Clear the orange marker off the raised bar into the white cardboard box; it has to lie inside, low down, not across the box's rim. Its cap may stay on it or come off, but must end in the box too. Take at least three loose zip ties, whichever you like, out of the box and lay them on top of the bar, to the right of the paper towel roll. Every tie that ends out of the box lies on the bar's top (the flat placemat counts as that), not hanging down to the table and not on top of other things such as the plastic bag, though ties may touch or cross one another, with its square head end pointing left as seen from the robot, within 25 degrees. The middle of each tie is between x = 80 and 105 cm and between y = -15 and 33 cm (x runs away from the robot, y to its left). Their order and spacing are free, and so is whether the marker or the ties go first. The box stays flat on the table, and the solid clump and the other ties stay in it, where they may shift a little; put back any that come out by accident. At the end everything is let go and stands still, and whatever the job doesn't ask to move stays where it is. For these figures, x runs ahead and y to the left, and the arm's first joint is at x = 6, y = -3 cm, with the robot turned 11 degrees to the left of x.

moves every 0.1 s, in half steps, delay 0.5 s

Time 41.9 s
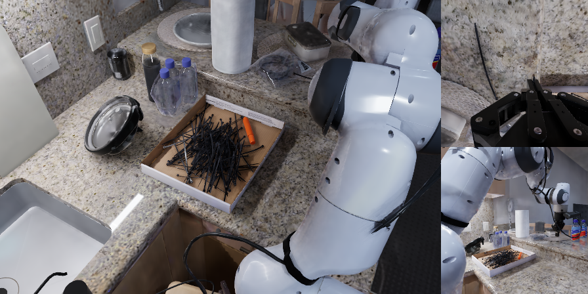C545 R601670478487598517449508414003e561587356

R517536531
R510528523
R506522519
R505520514
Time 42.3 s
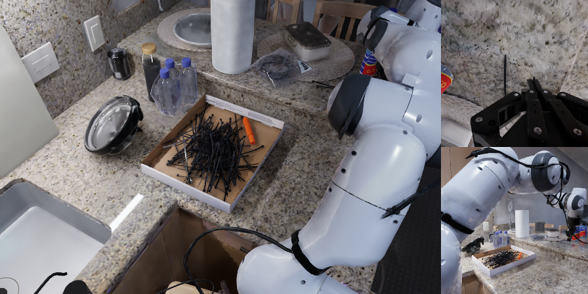C545 R616682483484597519456510411003e570600362

R505516514501498501517
R505512514501498499517
R505512514501500499515
R503512513500500500505
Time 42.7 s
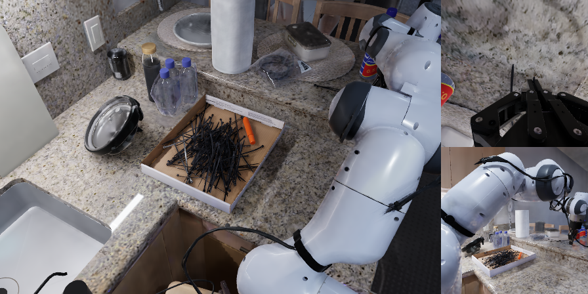C545 R618684485484597519456510411003e572604364

R502512511
R504512510
R502510509
R501506504
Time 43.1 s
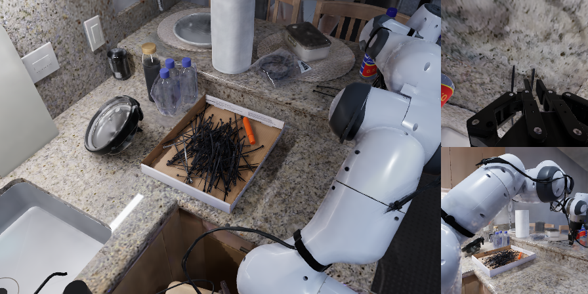C545 R618685485484597519456510411021e572605365

hold
hold
R500496497
R502498496
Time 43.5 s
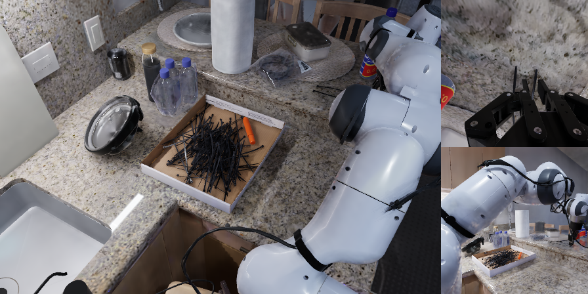C545 R618686486483597520456510411020e573606366

R502498496
R502500496
R502500496
hold
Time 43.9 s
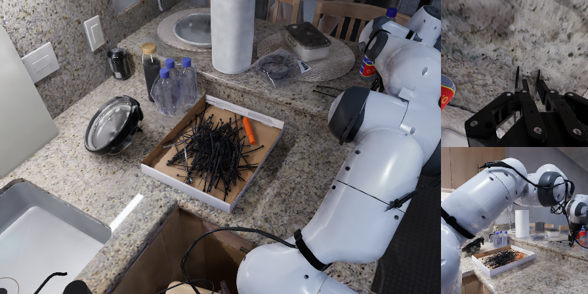C545 R618686487483597520456511411020e573608366

hold
hold
hold
hold
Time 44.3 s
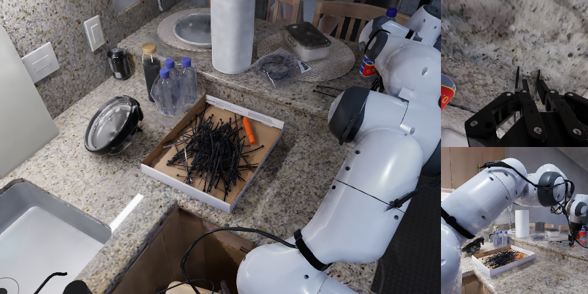C545 R618686487483597519456510411020e573607366

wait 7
R493484498
R487468498
R456438496500502500500
R425414494500506500500
R380430489494518500500
R345456482490530501500
R324488477489538499500
R323508475489540497500
R329518473489542497500
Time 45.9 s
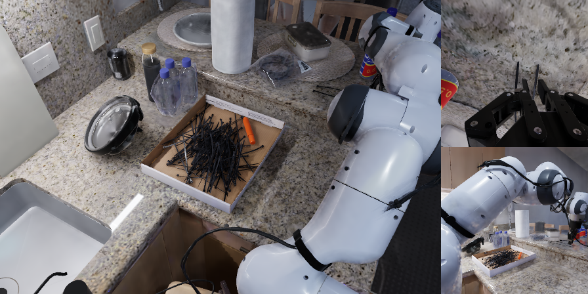C545 R613679487484597520454511412020e569602365

R336518472490542495500
R341518475490544495500
R343518477493544495500
R342520482493542495500
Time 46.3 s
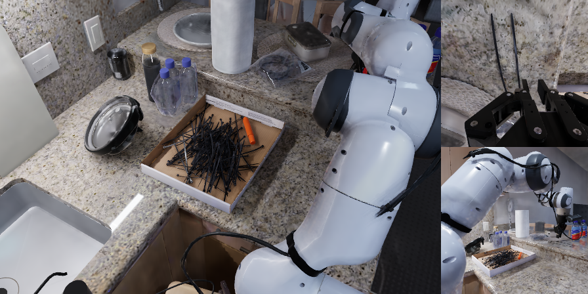C545 R590674487485598516441504419020e560593362

R342522485493542495500
R342526488493540495500
R340530492496538496500
R342534494496534496500
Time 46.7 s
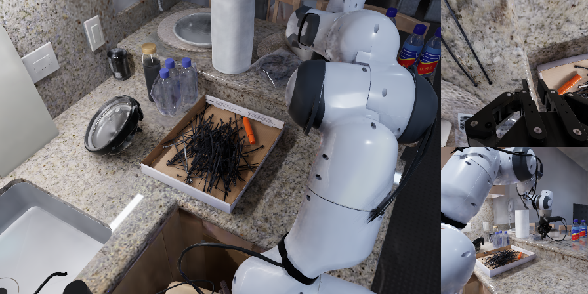C545 R563678484489599511425499434020e549586360

R342538496496532496500
R344542499495530494500
R344550505495530494500
R355552508495528494500
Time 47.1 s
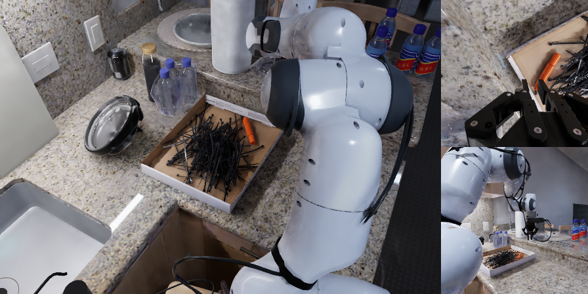C545 R537681481493600506413497451020e539584360

R366550512493526495500
R390542518495520497500
R409536522496518498500
R436528525496512498500
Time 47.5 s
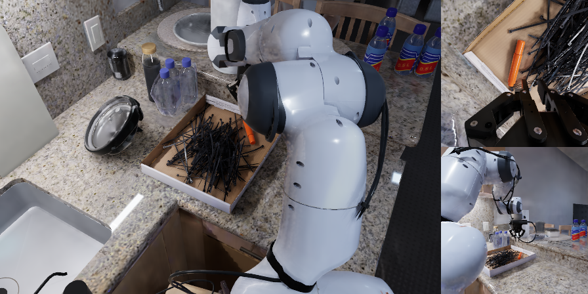C545 R512686477496600503406497466020e530585361

R457522524499508499500
R476514524
R486510523
R490506519
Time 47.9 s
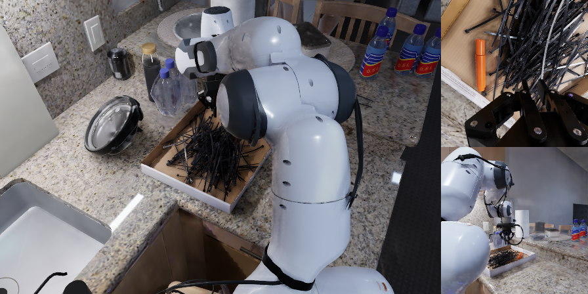C545 R492693475498600500402498479020e523590365

R492506518
R491506516
R491508516
R491508514
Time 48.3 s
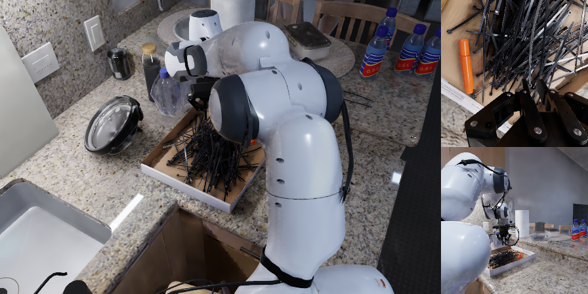C545 R488694476499600499402499481020e521592366

R494506511
R495504507
hold
hold
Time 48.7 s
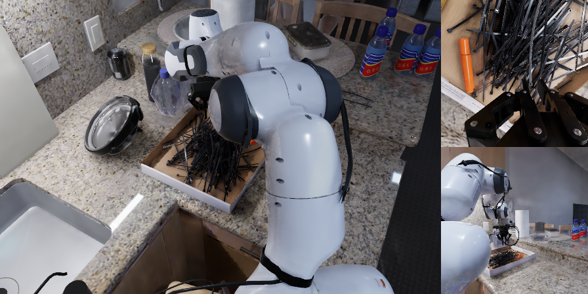C545 R488694477499600500402499481020e520593367

R501496499
R500498497
R502498496
R502498496
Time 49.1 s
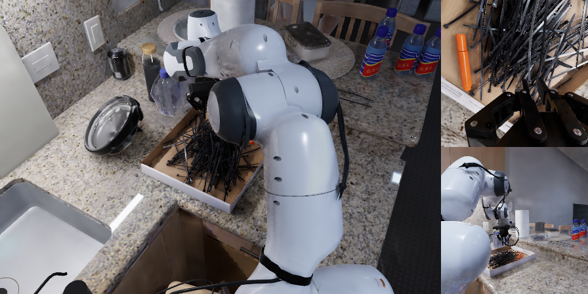C545 R487695479499600500402499481020e520595368

R502498496
R502498496
R502498496
R502498496
R502498496
R502498496
R502498496
R502498496
R502498496
R502498496
R501526489
R500556479499498501500
R500570482
R498572491
R496560504
R495548512
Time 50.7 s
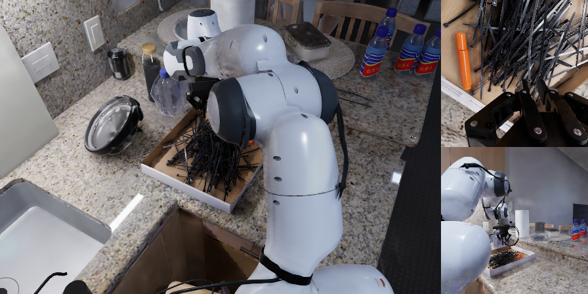C545 R487696478499600499402499481020e520595368

R496536517
R496526520506500500500
R496518520506500500500
R496512520507500502500
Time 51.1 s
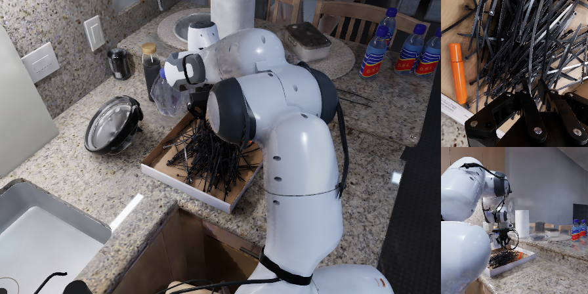C545 R488705474500600497402499480020e520595369

R495510521505500503500
R495510518
R495510518
R495508518
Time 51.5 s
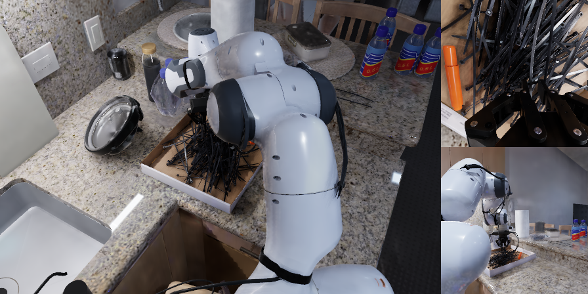C545 R488707473500600497402499480020e520596369

R495508518505500503480
R495508518505500503480
R495510515504500502483
R497510511501500501494
R497508508
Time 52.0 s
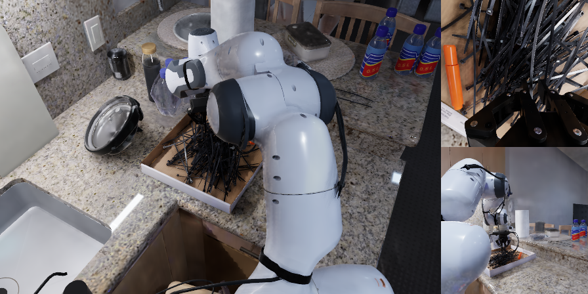C545 R488707474500600497402499480020e520596369

R498504507
R498502507
R497500505
R498500504
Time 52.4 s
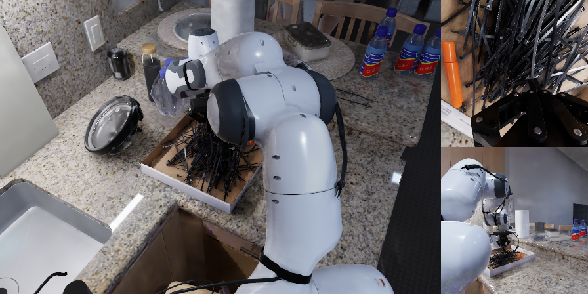C545 R487707475499600499402499480003e520597369

hold
hold
hold
hold
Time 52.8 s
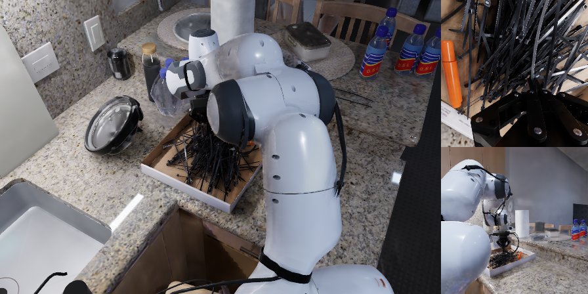C545 R487708476499600499402499480003e520597370

R499496496
R499494496
R499484496
R502472496
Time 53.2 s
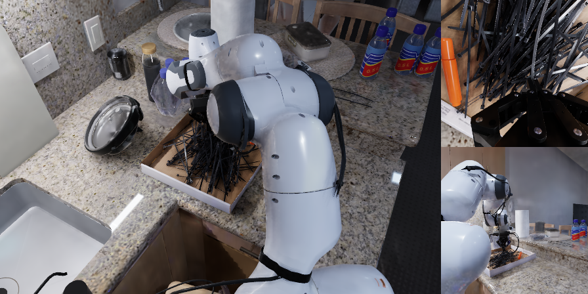C545 R487708476499600499402499480003e520598370

R502448496
R503426492
R503400489
R505382485
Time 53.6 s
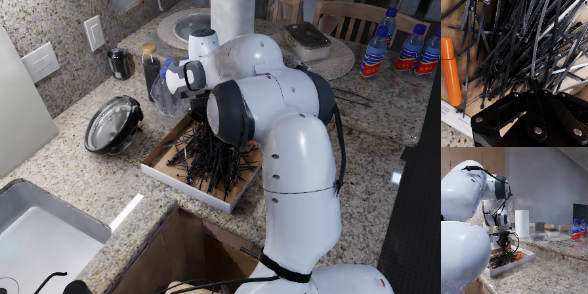C545 R487708477499600500402499480003e520598370

R505394482
R504414480
R504446480
R504472480
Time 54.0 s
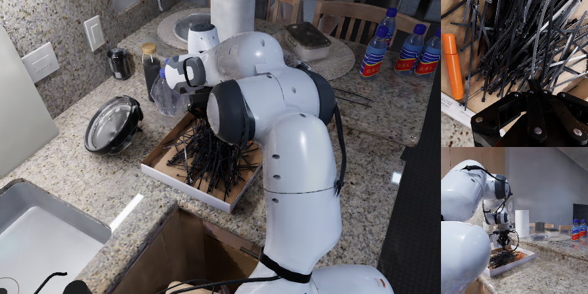C545 R486702478498600500402498480003e520596369

R504486480
R502490482
R502490482
R502490482
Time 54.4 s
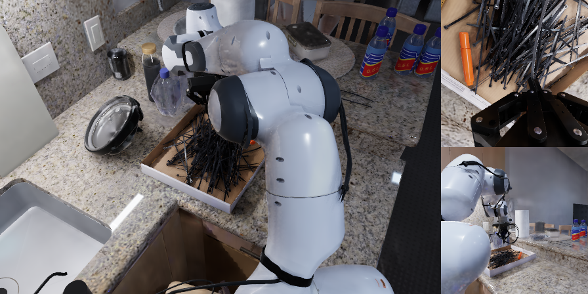C545 R487689478499600501402499480003e520593367

R501488483
R501488486
R499492487
R499496490
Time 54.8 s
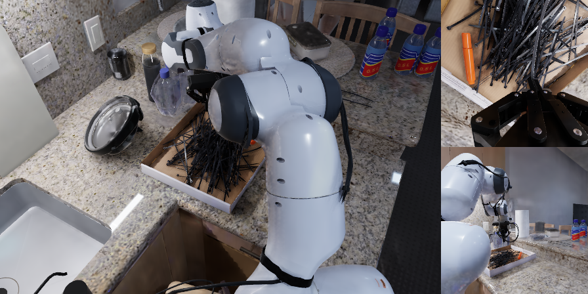C545 R487688478499600500402499481003e520592366

R500500492
R502502496
hold
hold
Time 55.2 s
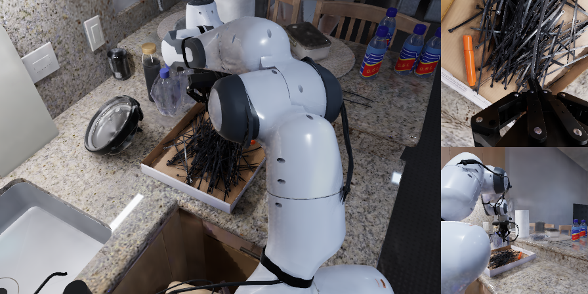C545 R487687477499600499402499480003e521592366

hold
R498500504
R498500504
R498500504
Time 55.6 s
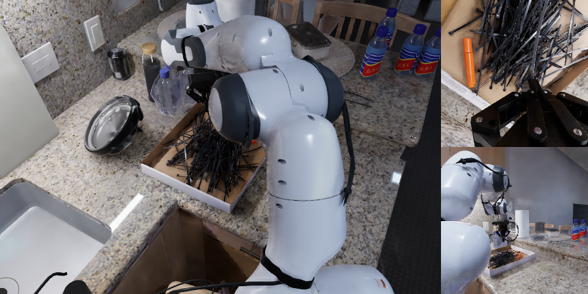C545 R487687476499600498402499480003e521591365

R498500504
R498500504
R498500504
R498500504
R498500504
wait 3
R517496504501494499498
R534492508500488500498
R581482519501470499498
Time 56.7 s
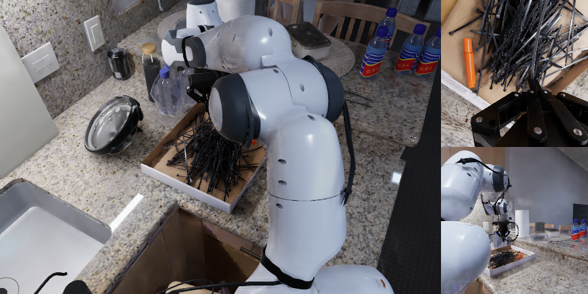C545 R487687476499600499402498480003e521591365

R623472533503458497498
R658464542504444496498
R673462547504436496498
R676462550505432493498
R673466553505432493498
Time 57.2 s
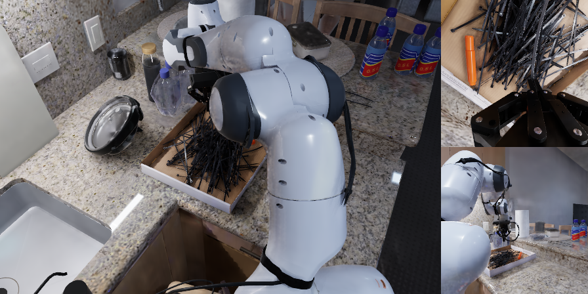C545 R490686477499600499403499474003e523590365

R670470555503430492498
R668476557502426490498
R669486561502422490498
R671494562501420489498
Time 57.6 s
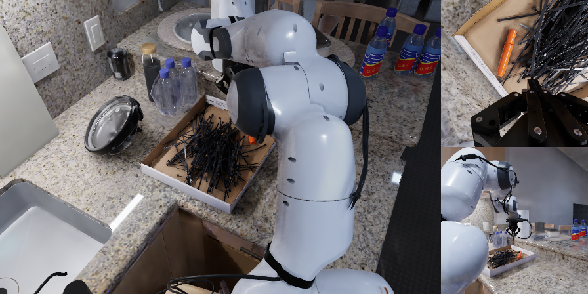C545 R516681483499600501415500447003e530589365

R659518562500434492498
R648536558499448493498
R617556551498468494498
R592566544497482497498
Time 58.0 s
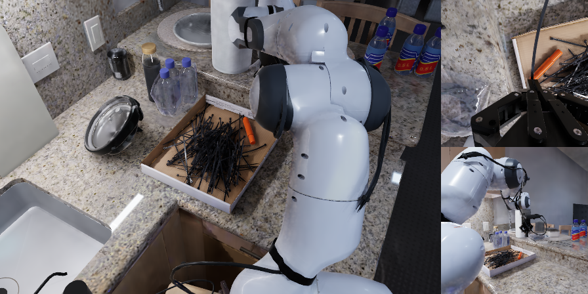C545 R545674491502600506445506417003e541592367

R560558535497490497498
R541544528497496497498
R524532521
R516526515
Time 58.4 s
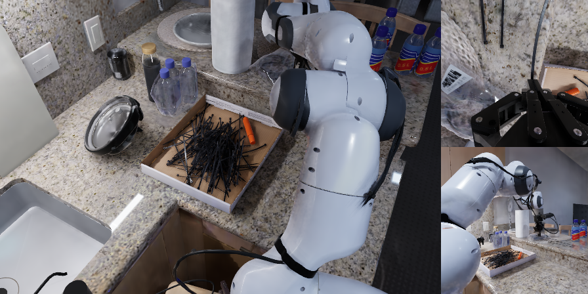C545 R567678497503600508467508406003e548599371

R512520511
R509518508
R509512508497498497518
R509508508497498497518
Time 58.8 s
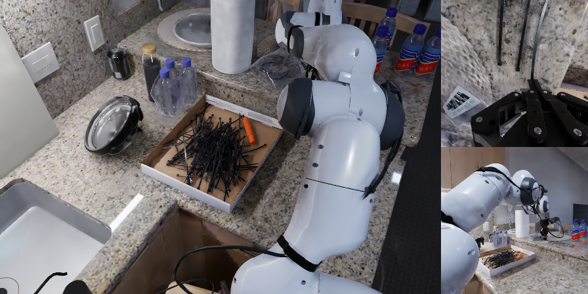C545 R572684500503600508470508405003e551606374

R511508506497500497516
R511508506497500497505
R510510505
R511510503
